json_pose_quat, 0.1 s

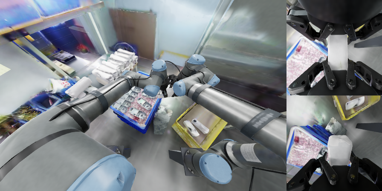R 475 -167 789, -4 20 -98, -99 -17 1, 75. L 465 -107 790, 6 -28 -96, -98 -18 -1, 56. Camera 86 43 1364, 53 4 -85, 2 -100 -3
{"right": {"position": [0.475, -0.167, 0.789], "rotation": [0.065, -0.761, 0.640, 0.082], "gripper": 0.075}, "left": {"position": [0.465, -0.107, 0.790], "rotation": [0.091, 0.759, -0.635, 0.114], "gripper": 0.056}}

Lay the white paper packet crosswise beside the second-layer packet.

{"right": {"position": [0.475, -0.168, 0.788], "gripper": 0.079}, "left": {"gripper": 0.017}}
